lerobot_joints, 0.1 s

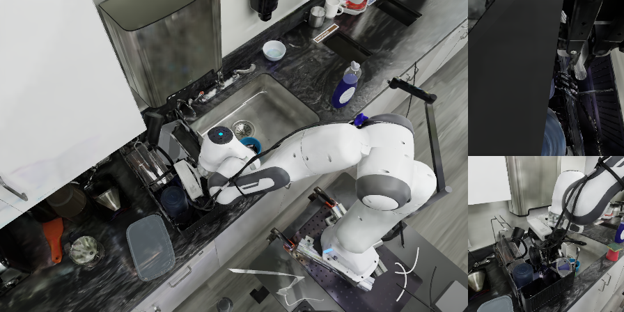R joints 3 -1 27 -138 18 145 119, 450 283 213, 6 24 -97, -97 25 0, 9. Camera 46 510 1354, 34 -32 -89, -68 -73 0
{"j1.pos": 3.0, "j2.pos": -0.6, "j3.pos": 26.6, "j4.pos": -137.7, "j5.pos": 18.2, "j6.pos": 145.4, "j7.pos": 118.6, "grip.pos": 11}

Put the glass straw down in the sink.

{"j1.pos": 4.0, "j2.pos": 0.8, "j3.pos": 27.7, "j4.pos": -129.1, "j5.pos": 15.3, "j6.pos": 138.8, "j7.pos": 123.9, "grip.pos": 0}
